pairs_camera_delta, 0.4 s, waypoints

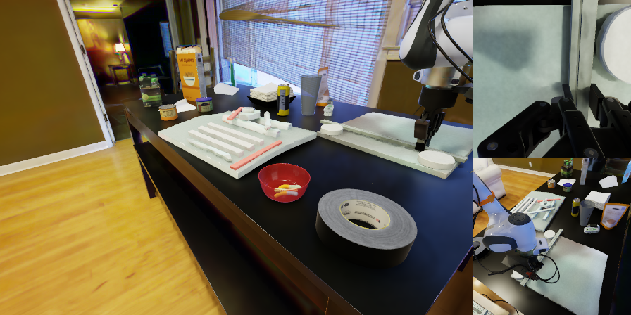R 538 -36 660, 7 90 43, -82 30 -48, 22. Camera 337, -6 -89 -46

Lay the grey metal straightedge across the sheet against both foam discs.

position x=-1 y=+2 z=-4 rotation rx=-1.2 ry=+1.1 rz=-0.8 grip=-22
